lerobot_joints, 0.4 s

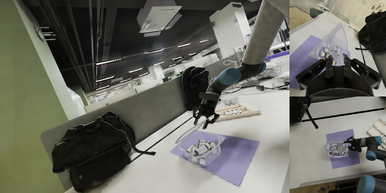R joints -207 -67 121 -120 -39 -152, 522 99 117, 12 81 -57, 89 17 42, 34. Camera 148 548 404, 89 -46 -6, -45 -81 -37
{"j1.pos": -207.0, "j2.pos": -67.2, "j3.pos": 121.5, "j4.pos": -119.7, "j5.pos": -39.3, "j6.pos": -151.8, "grip.pos": 40}

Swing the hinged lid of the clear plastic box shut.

{"j1.pos": -208.3, "j2.pos": -68.9, "j3.pos": 125.7, "j4.pos": -120.9, "j5.pos": -39.5, "j6.pos": -173.0, "grip.pos": 47}
